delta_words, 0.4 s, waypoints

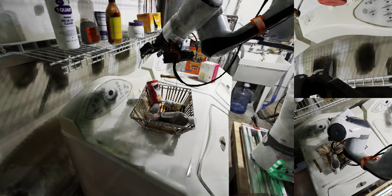R 20 180 668, -44 65 62, -83 -4 -56, 85. Camera 456, 2 52 85, 100 -5 0

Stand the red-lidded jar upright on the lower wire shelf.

R right 44 down 95 away 6 tipnear 17 cw 5 tipright 13
